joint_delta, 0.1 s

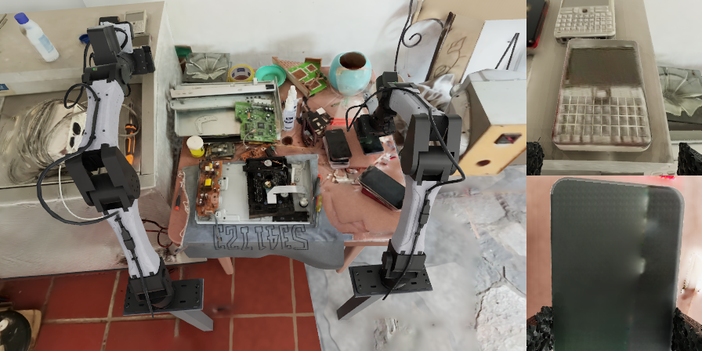R joints -6 123 98 -52 -3 -9, 460 -352 55, 22 3 -98, 5 -100 -2, 67. L joints 6 119 121 -29 5 2, 605 358 314, 90 0 -44, 0 -100 1, 80. Camera -189 33 895, 53 -2 -85, -7 -100 -2

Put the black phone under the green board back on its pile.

R599440492466525575487 L548325346521548521501
